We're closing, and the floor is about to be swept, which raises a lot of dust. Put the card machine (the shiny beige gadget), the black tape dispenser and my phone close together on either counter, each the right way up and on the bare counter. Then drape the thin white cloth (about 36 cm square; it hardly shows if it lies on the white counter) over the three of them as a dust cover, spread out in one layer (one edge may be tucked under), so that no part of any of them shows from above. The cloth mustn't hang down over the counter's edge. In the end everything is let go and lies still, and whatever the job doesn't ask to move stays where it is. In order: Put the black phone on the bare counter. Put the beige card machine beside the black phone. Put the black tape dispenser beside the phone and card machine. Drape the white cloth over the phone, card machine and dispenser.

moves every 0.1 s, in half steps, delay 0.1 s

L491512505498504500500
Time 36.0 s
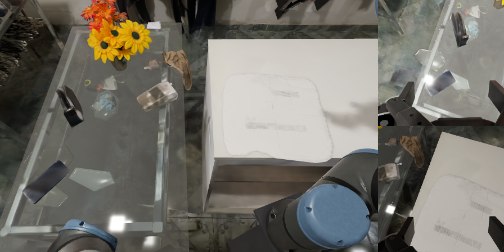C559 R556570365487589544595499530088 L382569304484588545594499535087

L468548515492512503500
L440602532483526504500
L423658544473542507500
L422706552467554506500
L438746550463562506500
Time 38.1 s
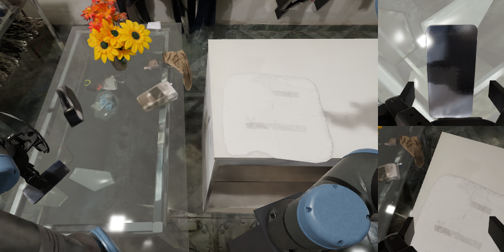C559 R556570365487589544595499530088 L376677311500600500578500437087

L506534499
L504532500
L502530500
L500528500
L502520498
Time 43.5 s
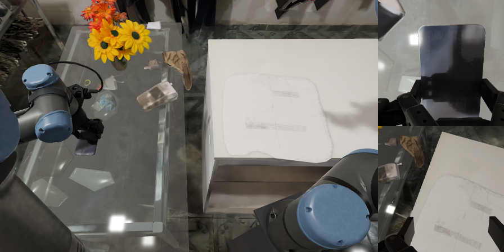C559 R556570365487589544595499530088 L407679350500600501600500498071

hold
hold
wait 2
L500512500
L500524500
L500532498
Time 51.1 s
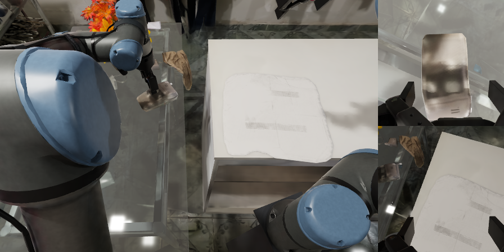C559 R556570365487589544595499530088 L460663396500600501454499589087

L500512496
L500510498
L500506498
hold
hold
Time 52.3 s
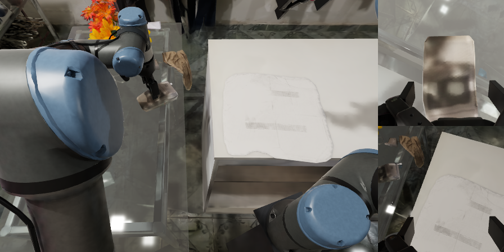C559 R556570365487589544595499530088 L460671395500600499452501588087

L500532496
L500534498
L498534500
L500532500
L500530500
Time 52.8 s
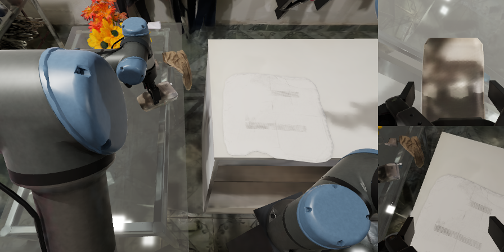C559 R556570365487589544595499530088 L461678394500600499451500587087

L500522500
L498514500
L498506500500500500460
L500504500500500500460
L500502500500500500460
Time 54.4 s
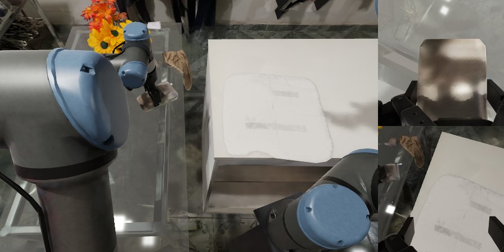C559 R556570365487589544595499530088 L460681394500600498451501587080

L499440506
L499438506
L500456504
L500474504
L500486504
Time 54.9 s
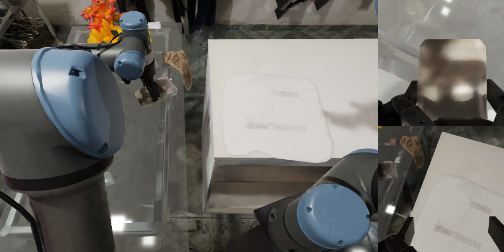C559 R556570365487589544595499530088 L460673394500600498451501587080

L500486504
L500490504
L500494502
hold
hold
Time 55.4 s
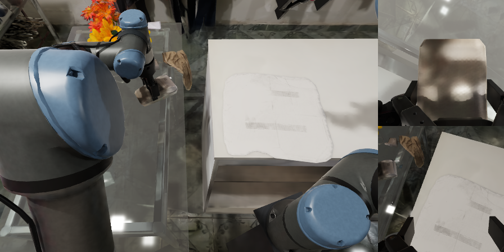C559 R556570365487589544595499530088 L460671394500600499451500587080

hold
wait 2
L498502498500504500490
L497502494500510500490
L495502489500518500490
L493500487500524500490
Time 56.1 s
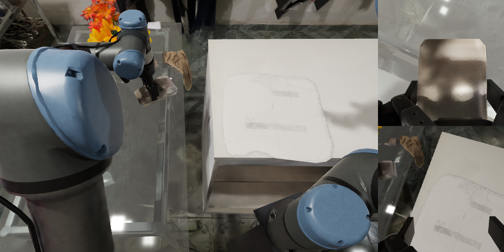C559 R556570365487589544595499530088 L460671394500600499455501589080

L492500483500528500490
L492500481500534500490
L490502477500538498490
L491502475500542498490
L489502473500544498490
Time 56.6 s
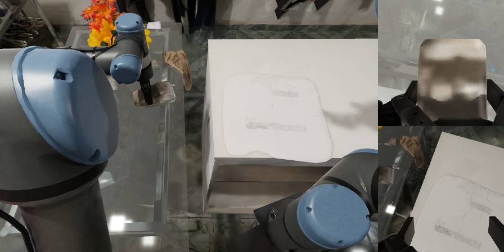C559 R556570365487589544595499530088 L458671389500600499479501598080

L489502471502548500490
L487502468502552500490
L488502464500554500490
L486502464500556500490
L486504462500558500490
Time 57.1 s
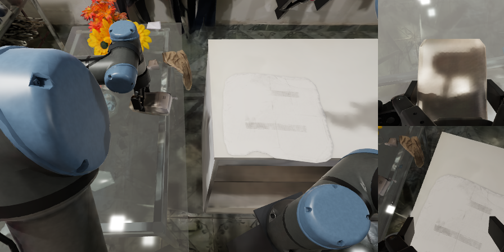C559 R556570365487589544595499530088 L455672381500600499523501597080

L486504462500560500490
L488504460500560500490
L488504460500558500490
L488504460500558500490
L486504460500558500490
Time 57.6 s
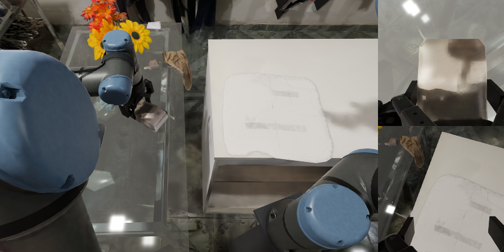C559 R556570365487589544595499530088 L452673372500600499565500576080

L488504460500558500490
L488504460500556500490
L490504463500554500490
L490504463500550500490
L492502465500548500490
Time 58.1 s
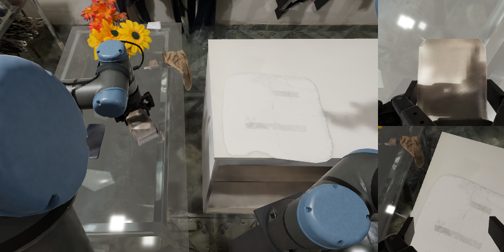C559 R556570365487589544595499530088 L450674363500600499591500541080

L492502467500544500490
L491502471500542500490
L493504473500536500490
L494504477500532500490
L496504479500528500490
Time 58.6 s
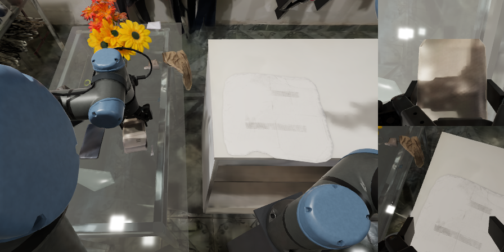C559 R556570365487589544595499530088 L448674357500600499599500512080

L496502483500522500490
L497502488500516500490
L497502494502508500490
hold
hold
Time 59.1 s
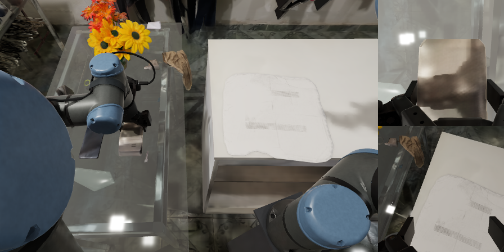C559 R556570365487589544595499530088 L448674353500600500600500498080

hold
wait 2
L500512500
L500524500
L500536498
L500538496
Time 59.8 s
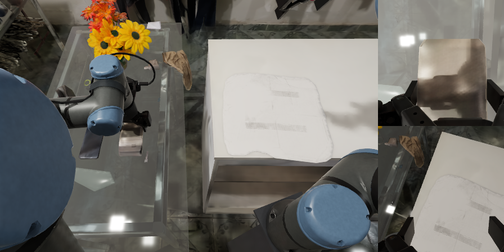C559 R556570365487589544595499530088 L448677354500600501600500498080

L500528496
L500520496
L500512496498500500514
L500510496498500500508
L500508498498500500508
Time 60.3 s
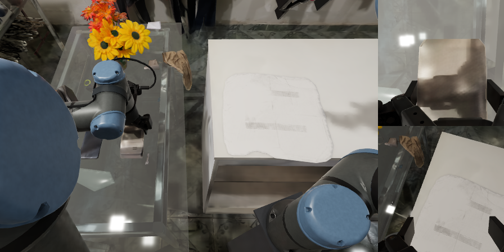C559 R556570365487589544595499530088 L448680354500600501600500498083

L500508498
L500508498
L500506498
L500504498
hold
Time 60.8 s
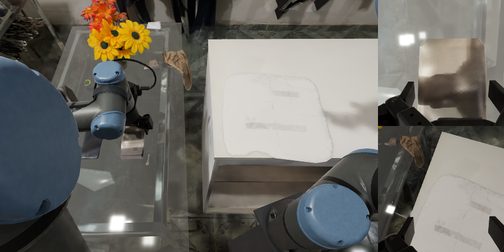C559 R556570365487589544595499530088 L448680354500600500600500498087

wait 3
L500490500
L500478500
L500446500
L500414504
L499406506
L499414506
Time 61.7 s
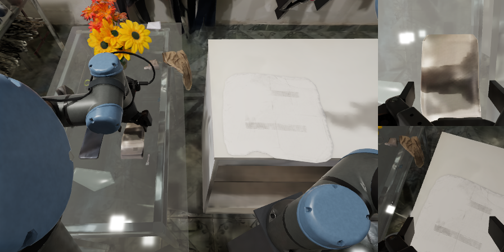C559 R556570365487589544595499530088 L448670353500600499600500498087

L500448504
L500472504
L500492502
L500492502
L500492502
L500492502
L500494502
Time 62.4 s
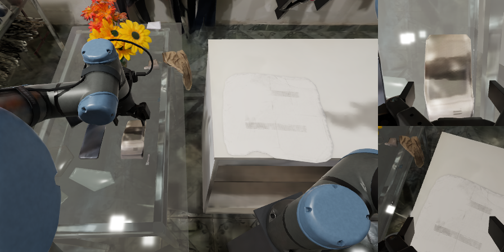C559 R556570365487589544595499530088 L448664353500600500600500498087

hold
hold
hold
L484498516500496500500
L442492554500486500500
L376486603500470500500
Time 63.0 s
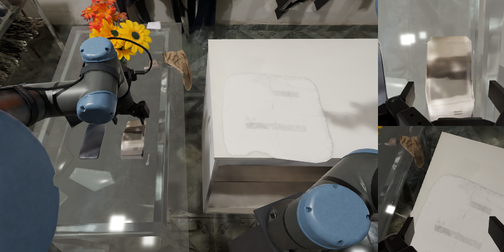C559 R556570365487589544595499530088 L444662357500600501600500501087

L312488632498454500500
L266488637498446500500
L242492619498444498500
L247496589498450498500
L284500559498458498500
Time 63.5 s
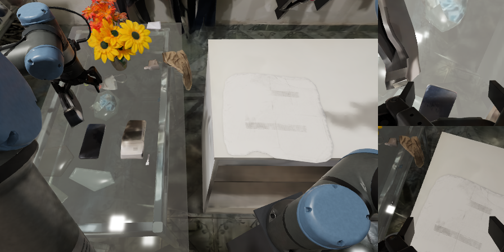C559 R556570365487589544595499530088 L393657385500600501592500540087

L358504531498472500500
L436508511498488500500
L486510500
L500512498
L500512498
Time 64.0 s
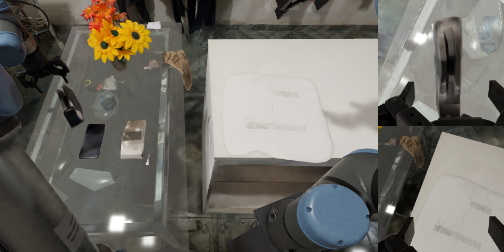C559 R556570365487589544595499530088 L375656389500600501587500550087

L500512498
L500508498
hold
hold
hold
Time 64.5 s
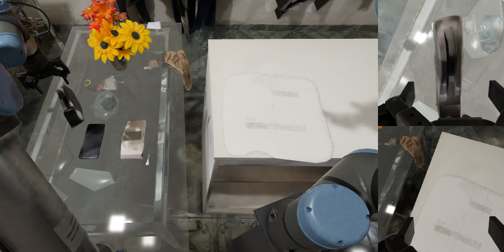C559 R556570365487589544595499530088 L375657389500600500587500550087

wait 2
L502512500
L502524500
L500532500
L500532500500498500500
L502532502
L502534502
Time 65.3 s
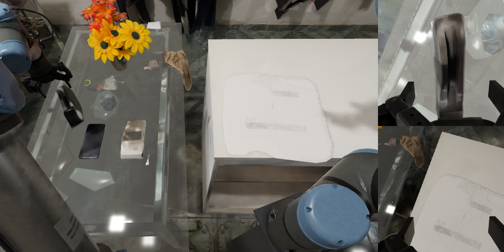C559 R556570365487589544595499530088 L375664389500600500586500551087

L502522500
L502522500
L502524500
L500532502
L502532500
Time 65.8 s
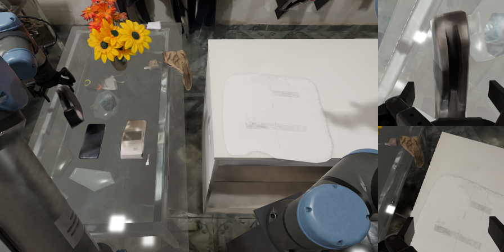C559 R556570365487589544595499530088 L375669389500600500586500551087

L502530502
L502522500
L502514502
L502508500
L502506502498500500460
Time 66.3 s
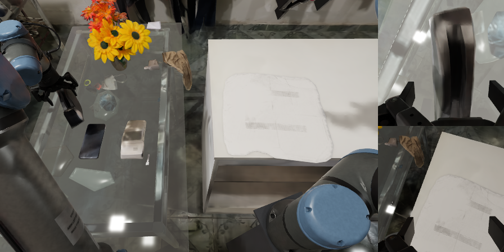C559 R556570365487589544595499530088 L375675389500600500586500551087

L502502500500500500460
L502500502500500500460
L502498502500500500460
L498494502500500500460
L496494502500500500460
